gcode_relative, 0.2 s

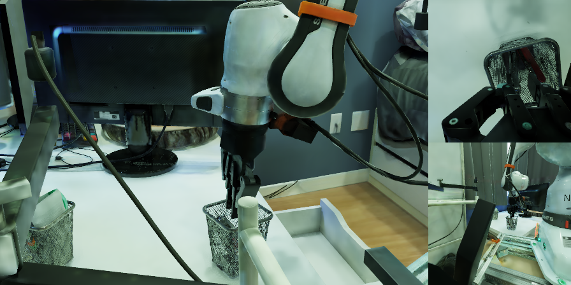R 336 225 116, 9 4 -100, -91 42 -6, 27. Camera -189 719 514, 71 -60 -36, -65 -76 0

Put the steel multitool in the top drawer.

G91 G1 X1.2 Y2.7 Z-7.9 A0.0 B0.0 C0.0 S27.7
